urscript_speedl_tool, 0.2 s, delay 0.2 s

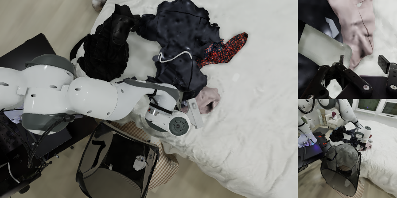R 155 991 -61, 16 99 4, 31 -1 -95, 74. Camera 1136, 0 100 3, 100 0 0

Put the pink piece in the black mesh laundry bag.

speedl(in_tool([0.000, -0.002, 0.021, 0.00, -0.02, -0.01]), a=5)
rq_move(155)
